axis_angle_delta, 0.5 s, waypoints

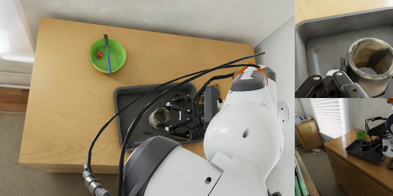R 500 -211 68, 2 85 -53, 100 -3 -1, 53. Camera 287 4 850, 32 -20 -93, 4 -97 23

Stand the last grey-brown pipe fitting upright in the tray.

position: 0.0 -0.2 -1.9; rotation: 0.65 -0.46 0.60 1.2; gripper: 1.3
